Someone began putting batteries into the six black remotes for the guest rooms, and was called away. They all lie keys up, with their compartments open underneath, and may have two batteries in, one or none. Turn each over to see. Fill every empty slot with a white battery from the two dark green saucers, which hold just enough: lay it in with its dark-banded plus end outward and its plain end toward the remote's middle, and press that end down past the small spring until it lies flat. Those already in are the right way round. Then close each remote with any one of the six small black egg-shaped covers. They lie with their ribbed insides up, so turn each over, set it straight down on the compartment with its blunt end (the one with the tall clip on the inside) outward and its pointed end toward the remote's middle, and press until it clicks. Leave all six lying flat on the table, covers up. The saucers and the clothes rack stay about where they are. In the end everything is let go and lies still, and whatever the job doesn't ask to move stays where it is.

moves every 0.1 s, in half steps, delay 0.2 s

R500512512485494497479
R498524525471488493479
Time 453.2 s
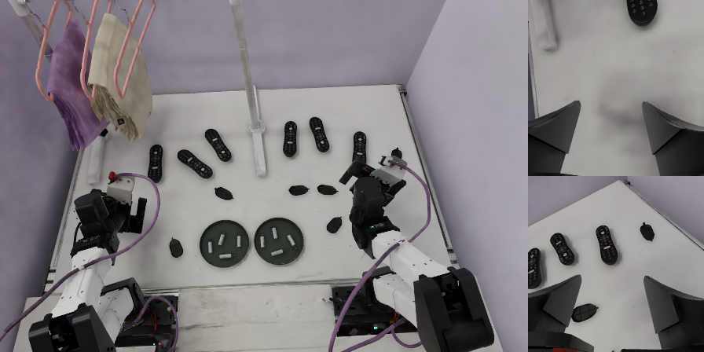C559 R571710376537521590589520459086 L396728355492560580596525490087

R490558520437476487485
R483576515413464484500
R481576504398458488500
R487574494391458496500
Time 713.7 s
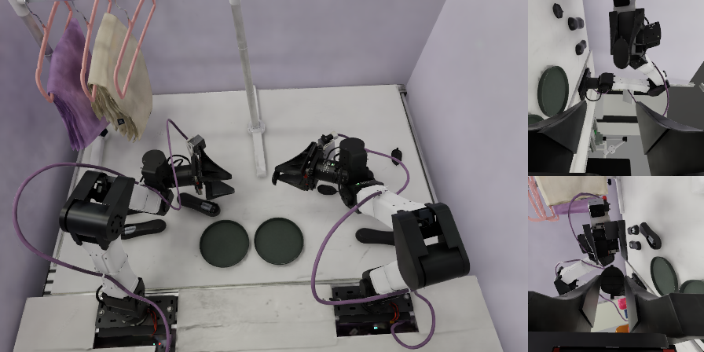C559 R504699370409521537517598487032 L476701364599501516500400504069

R417472496533448531490 L514490497507498500500
R447476490527466520490 L514490500507498500500
R479472481522482514490 L514490500506498499500
R490470486520490510490 L513490502506498499500
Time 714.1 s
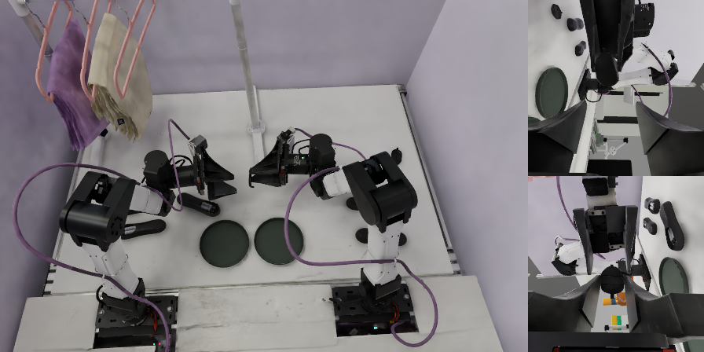C559 R487704371400504507504600494032 L478701363599501516500400503069

R490474489516492508490 L526490505506498499500
R492476490516494508490 L539490506506498499500
R491476492515494507490 L539490509506498499500
R491478492515496507490 L533490512506498499500
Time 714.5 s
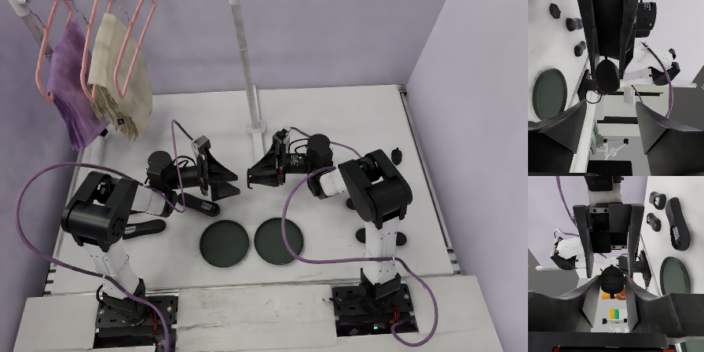C559 R486703370400501503501600496032 L481701362599501516501400503069

R493482493513496506490 L518494516504496501500
R496486495509498504490 L508498517
R498492499506500502490 L505498515
R499496502 L504498512
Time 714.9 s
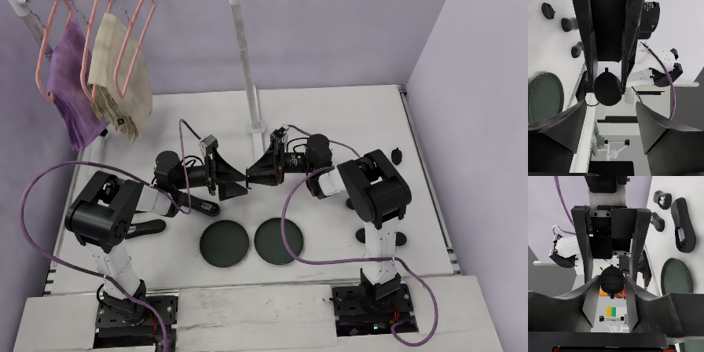C559 R485701369400499501499600501032 L485700362599500516500400501069

R500496500 L503498509
L503496509
L502498508
L501500506
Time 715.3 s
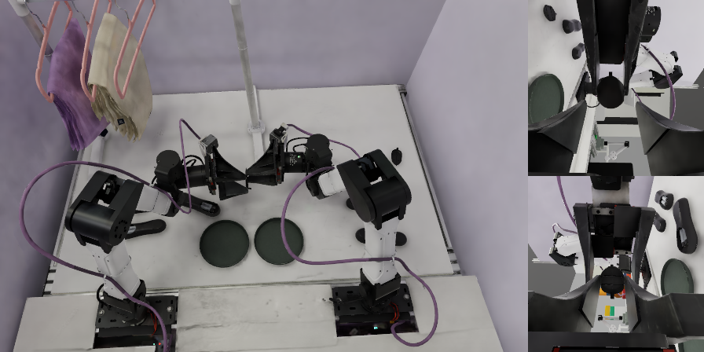C559 R485700369400498501498600502032 L486700363599501517501400501069

hold
hold
hold
hold
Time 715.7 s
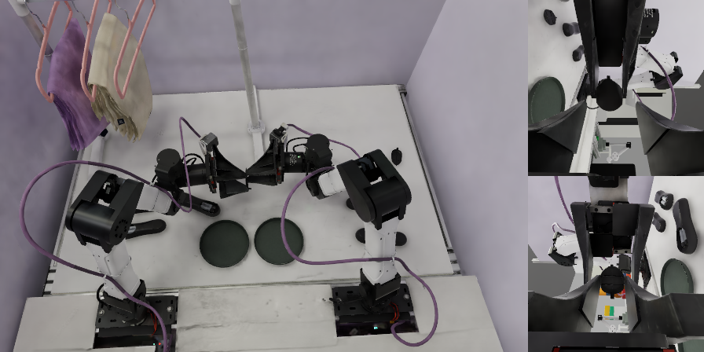C559 R485700369400498501498600502032 L486700364599501517501400500069

hold
hold
hold
R499504502
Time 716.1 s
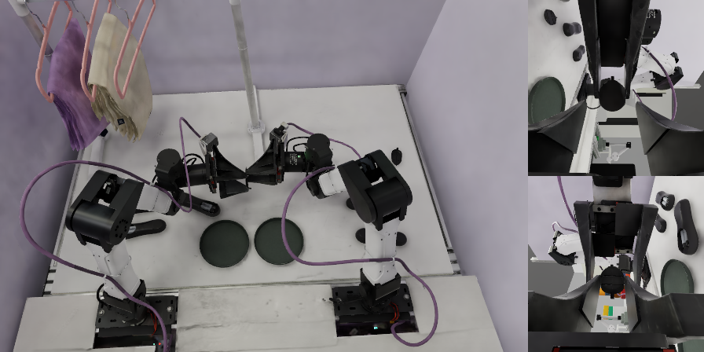C559 R485700369400498501498600504032 L486700364599501517501400500069

hold
hold
hold
L500498500498500499460
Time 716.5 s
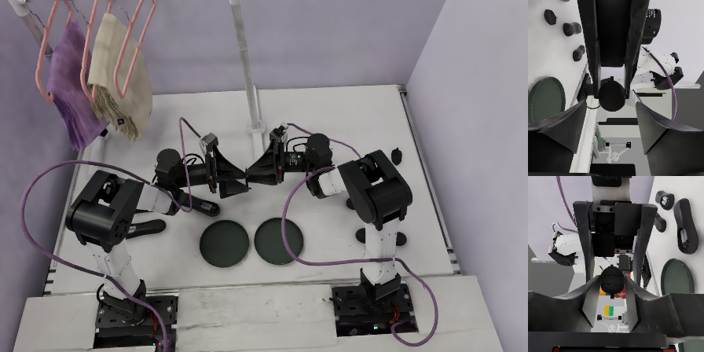C559 R485700369400499501499600503032 L486700364599501517501400500069

L500500500498500499460
L500498500500500500465
L500500500500500500490
L500500500500500500490
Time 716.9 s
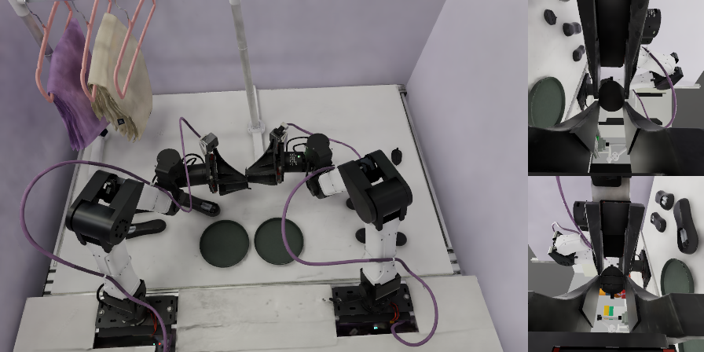C559 R485700369400499501499600503032 L486700364599501517501400500033

L500500500500500500490
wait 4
R502502501499500502524
R502502501499500502524
R502502501500500500520
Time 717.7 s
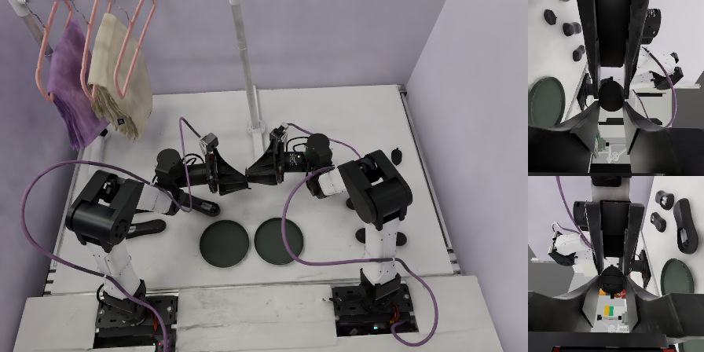C559 R485700369400499501499600503034 L486700364599501517501400500033

hold
hold
hold
hold
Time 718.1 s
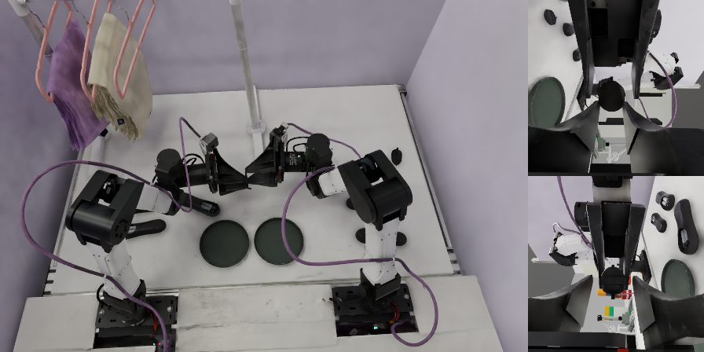C559 R485700369400498501498600503055 L486700364599501517501400500033

R514504500 L487500498
R529502500 L475502498497498501490
R559512500486510496500 L464518500480490506490
R590522504473520490500 L457536501462484514490
R595550512445538478500 L452566497434470524490
R582564520424550470500 L452580497419460533490
R573586512406558461500 L445592488412452543490
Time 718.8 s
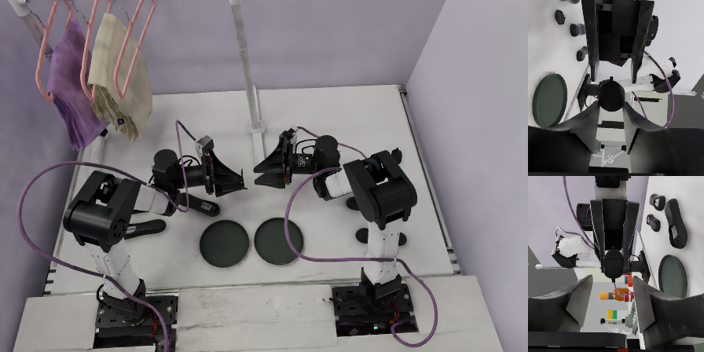C559 R492703371400502508501600495055 L482703365598506521504401510033

R580612502395564453500 L439602480410450551490
R598626485390568445500 L431608463410450561490
R611630469389570440500 L424610448412452567490
R621626452390570434500 L415606436413454575490
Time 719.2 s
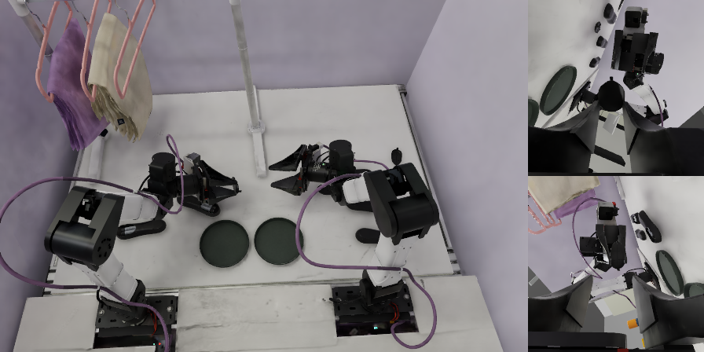C559 R503712374408525530510590458055 L476713365588533534514413548033

R630624436391570429500 L407598430416456581490
R643618423390572419500 L395578430423458593490
R653608418391572410500 L387562424425462601490
R663578422397570402500 L378542421429468613490
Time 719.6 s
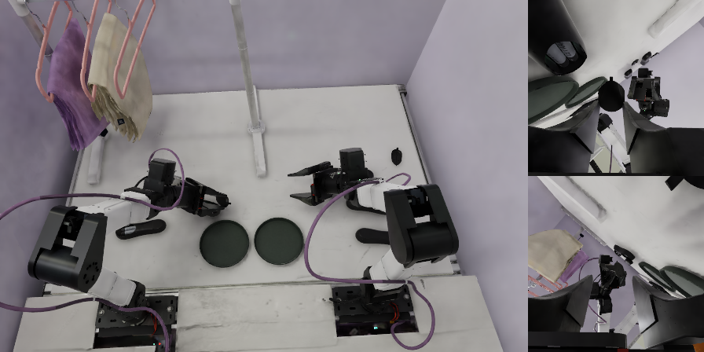C559 R519725372433564538512559420055 L466726360562572532523444580033

R673554421399566394500 L368528417430470622490
R647528464417554408500 L410510456445482607490
R619514504431544422500 L450498489457492592490
R580502521457530448500 L485488512475500560490
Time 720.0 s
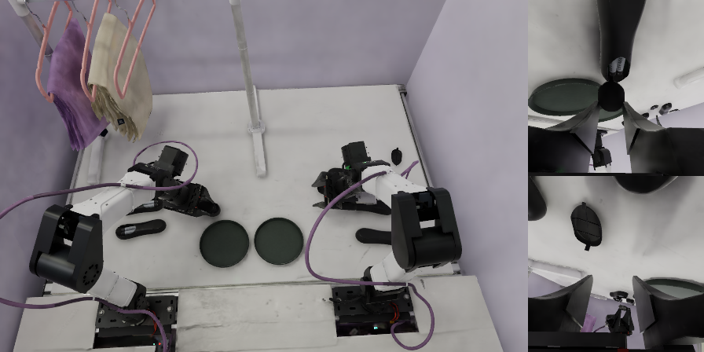C559 R538734369477595520500520402055 L455728356518597515530480593033

R551494521475520469500 L502484516489502536490
R533492497483512482500 L496486499493500522490
R523494491486510489500 L493490493493498515490
R518498483485508493500 L490496489492498512490
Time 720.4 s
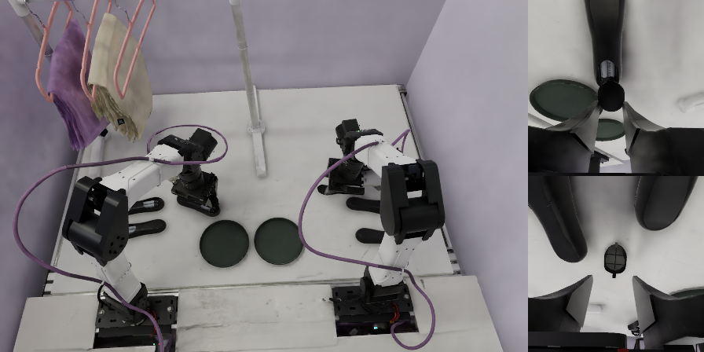C559 R547734378502600507490507401055 L457727362493599508535495594033

R517502478487506494500 L486502484493496510490
R515502474486506496500 L481502481492496509490
R515502474486506496500 L481502481492496509490
R515502474486506496500 L481502481492496509490
